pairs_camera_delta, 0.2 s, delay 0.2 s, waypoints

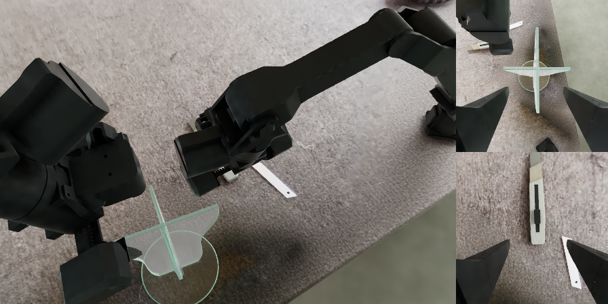R 6 25 704, -14 26 95, 86 -44 25, 79. L -121 83 451, 38 36 85, 36 79 -50, 75. Camera 664, 0 -52 -85

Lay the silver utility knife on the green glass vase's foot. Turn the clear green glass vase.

R: position x=-16 y=-21 z=+17 rotation rx=+0.0 ry=-0.5 rz=-0.9 grip=-13 | L: position x=-9 y=+14 z=+9 rotation rx=+0.7 ry=+0.7 rz=+0.0 grip=-17
